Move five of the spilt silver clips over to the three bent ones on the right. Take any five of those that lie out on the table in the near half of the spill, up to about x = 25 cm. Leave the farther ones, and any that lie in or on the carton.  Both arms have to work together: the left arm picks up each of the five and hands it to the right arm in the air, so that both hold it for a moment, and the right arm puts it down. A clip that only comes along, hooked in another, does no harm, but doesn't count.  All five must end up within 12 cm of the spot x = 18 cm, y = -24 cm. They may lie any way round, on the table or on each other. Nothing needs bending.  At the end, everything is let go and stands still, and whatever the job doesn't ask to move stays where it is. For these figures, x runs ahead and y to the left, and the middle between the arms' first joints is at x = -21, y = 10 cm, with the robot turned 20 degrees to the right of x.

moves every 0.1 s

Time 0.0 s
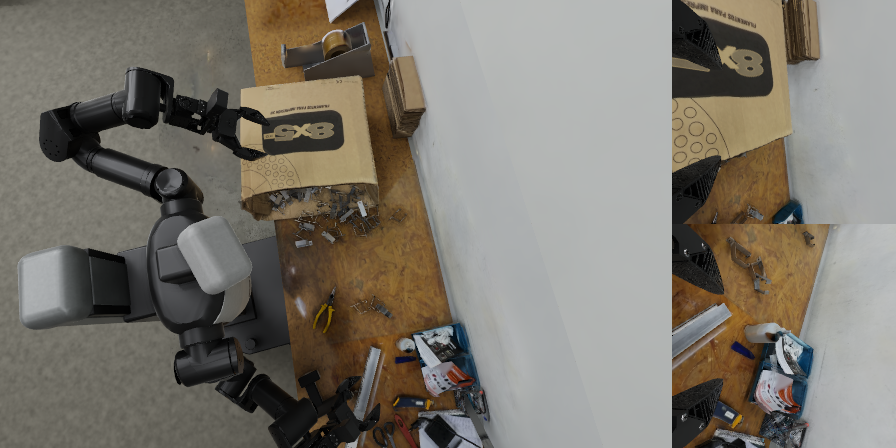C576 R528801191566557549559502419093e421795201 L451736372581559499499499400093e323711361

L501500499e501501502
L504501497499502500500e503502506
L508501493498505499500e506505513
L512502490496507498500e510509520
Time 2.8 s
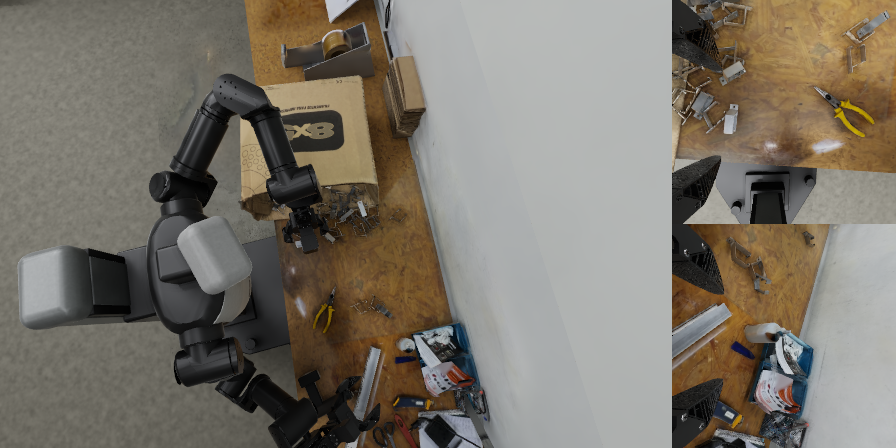C576 R528801191566557549559502419093e421795201 L473798310501598480403496475093e439692380

L502520523516507500500e517483471
L504515522513506500500e513486475
L504510519511504500500e509489479
L504507515508503499500e507492484
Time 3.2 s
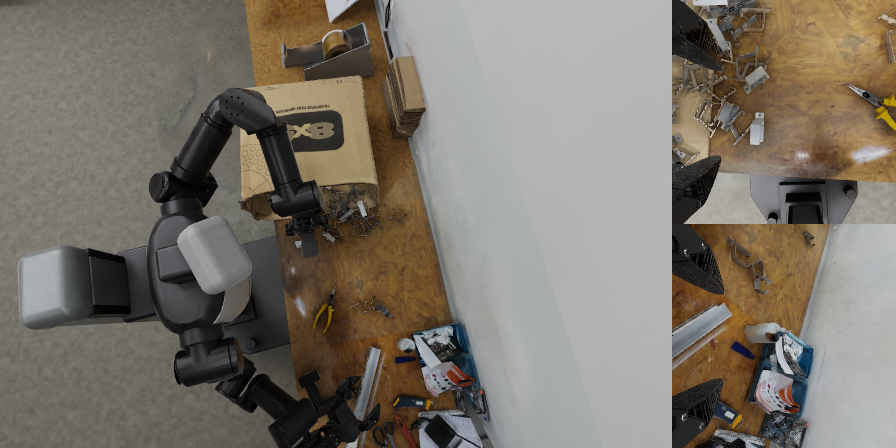C576 R528801191566557549559502419093e421795201 L474804318500600497402499482093e444687370

L502504509505502500500e504495491
L501501504e501498496
hold
hold
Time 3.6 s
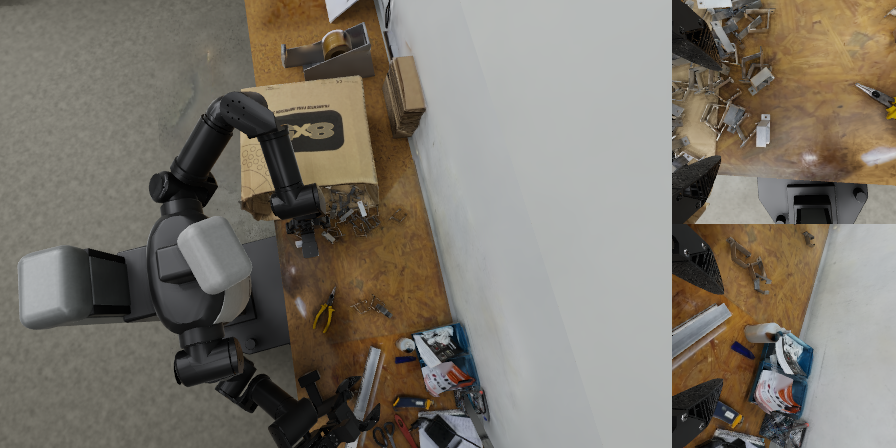C576 R528801191566557549559502419093e421795201 L474804319499600500401500483093e445686368

hold
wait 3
L493509497500500499464
L487518494499499500464
L474531489498500502469
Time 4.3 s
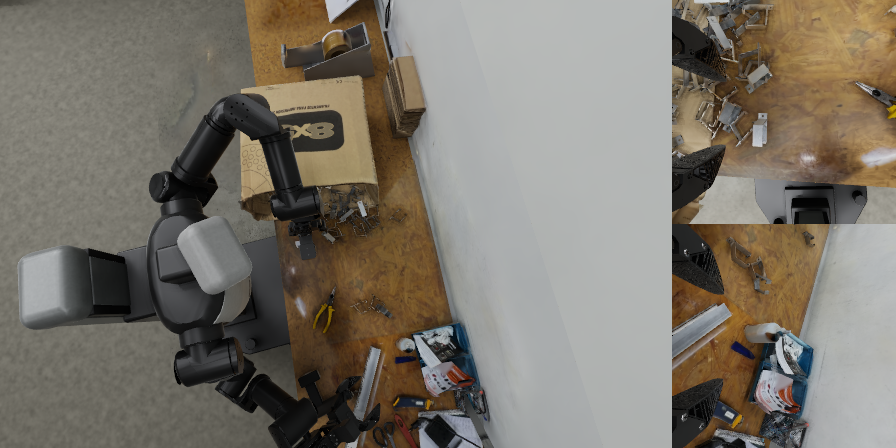C576 R528801191566557549559502419093e421795201 L472809318502600500402501482066e447689368

L470537487498500501484
L472535490
L480530493
L489517497
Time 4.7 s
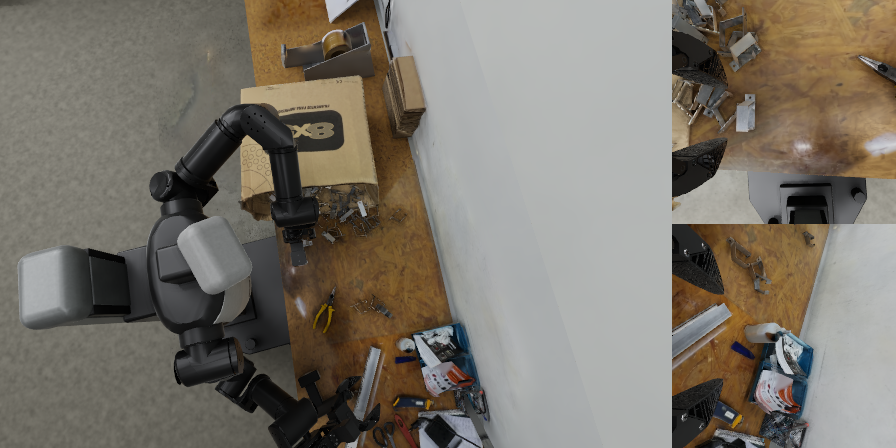C576 R528801191566557549559502419093e421795201 L465821314501600498402501482057e451696367

L494507499
hold
hold
R498500510499495496460 L499513499
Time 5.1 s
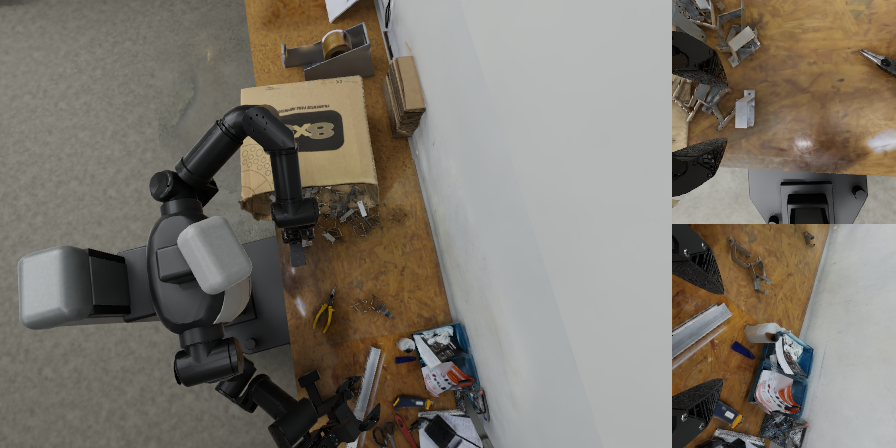C576 R528801191566557550560500420090e420795201 L464822314501600498402500482057e452698366

R496500519497491492460 L499526499500499501500
R491502531496486487460e470500505 L496531500
R488502541495481483460e463497500 L498531500
R484506547494478483461 L497524500
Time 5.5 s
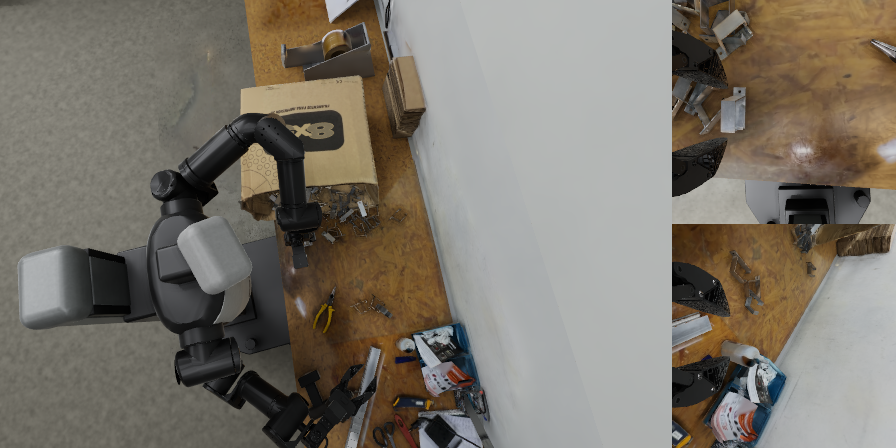C576 R525800206564546562575480437040e411795203 L464833314500600498402500482057e456705364

R484507549494477482471 L497518500
R486506551494477481484e480493488 L499509499501500500460
R486506551494477481495e485492477 L499504500501500500460e501511503
R484508551493476482500 L499501500500500500460e499510506
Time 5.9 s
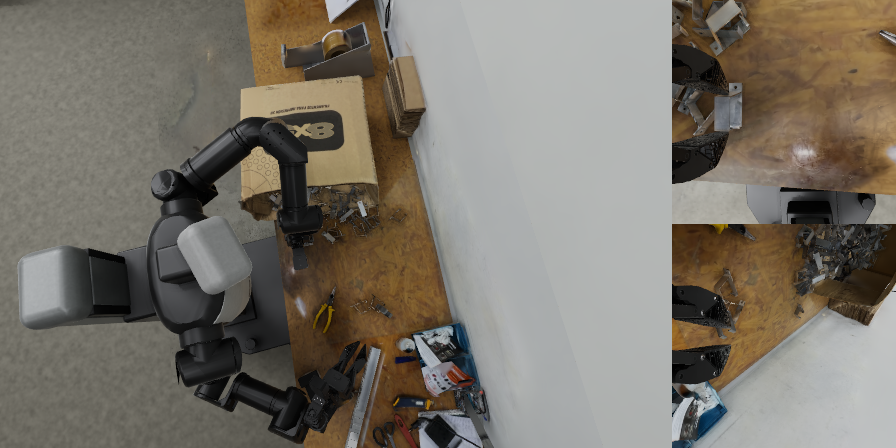C576 R519801226552535578581451468018e405793198 L464836314500600500402500482042e457709364

R485507551494476482500 L499501499499500500460
R487504551494476481500e515495476 L499495496500500500460
R488503552493476481500e521494472 L500489493500500500460
R485505552493476481500 L501484492
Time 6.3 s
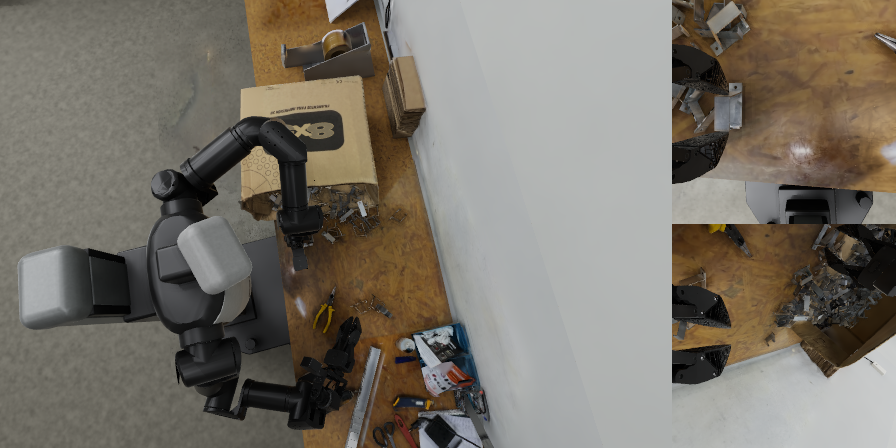C576 R513802247533531589569427500018e412791191 L464834313500600500402500481042e457709364

R486504552494476480500 L501483495
R488502551494476480500e540499495 L500474497e494487506
R490501552493476480500e544498498 L500466498e490481508
R488502552493476480500 L514457494494501499490
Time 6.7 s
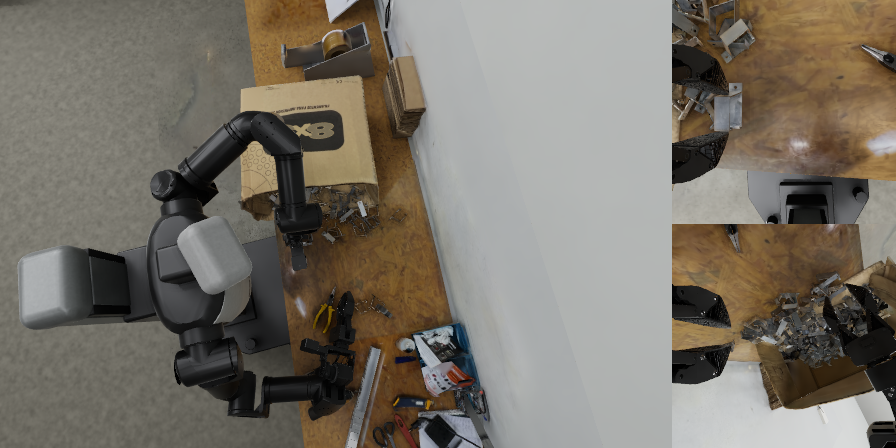C576 R506803268510533594539412527018e428791191 L464823312499600498402499482042e454703367

R488500552494476479500 L527452493490501498490
R490500549494477480500 L546460492485500496490
R491499548494478481500 L556471489481501495490
R493499538495483485500 L557477491480499496490
